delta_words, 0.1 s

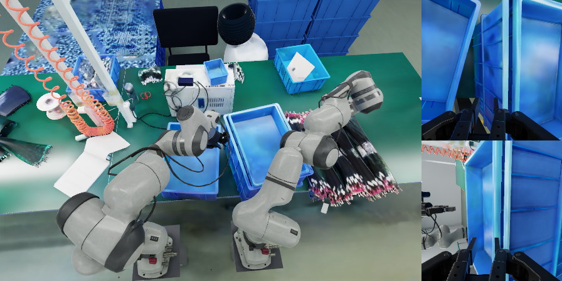R 456 959 607, -86 46 -21, 45 89 12, 30. L 40 947 503, 41 91 12, 88 -42 22, 25. Camera 1347, -1 87 49, 100 1 0

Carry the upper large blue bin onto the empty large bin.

R right 13 down 18 away 3 tipnear 1 ccw 1 tipleft 3 open 1 L right 20 down 10 away 6 tipnear 1 tipright 1 open 1
